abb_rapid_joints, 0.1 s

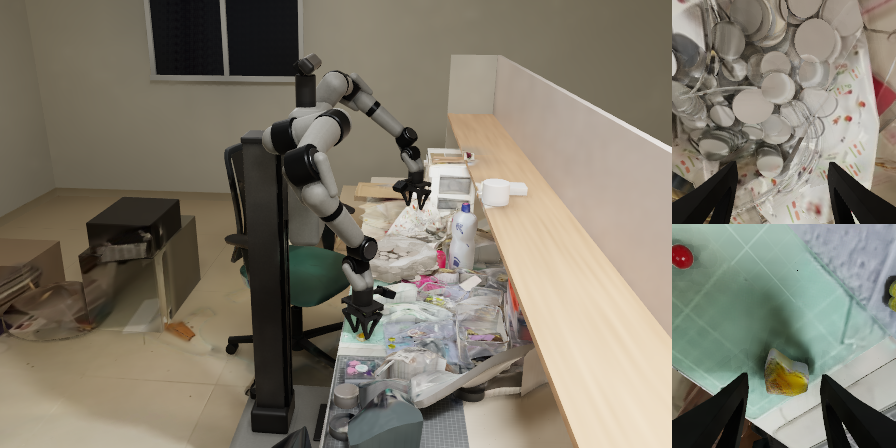R joints -17 86 -67 -119 34 40 -3, 223 -334 25, -1 0 -100, 73 -68 0, 45. L joints -53 80 -75 -93 -31 -26 -45, 370 395 149, 1 1 -100, -77 64 0, 57. Torso joints 685. Base. Camera 305 -1765 856, -10 93 -34, 99 11 0
T_ROB_R: MoveAbsJ [-17.0,86.0,-66.7,-119.2,34.0,40.0,-2.9], vmax, fine, tool0;
T_ROB_R: g_MoveTo 44.7;
T_ROB_L: MoveAbsJ [-52.7,79.7,-74.8,-93.2,-31.4,-26.2,-44.7], vmax, fine, tool0;
T_ROB_L: g_MoveTo 56.7;
Set_torso [684.7];
Set_base [0.0,0.0,0.0];

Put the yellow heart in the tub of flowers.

T_ROB_R: MoveAbsJ [-16.5,85.1,-66.4,-118.3,33.8,39.9,-2.8], vmax, fine, tool0;
T_ROB_R: g_MoveTo 46.1;
T_ROB_L: g_MoveTo 57.9;
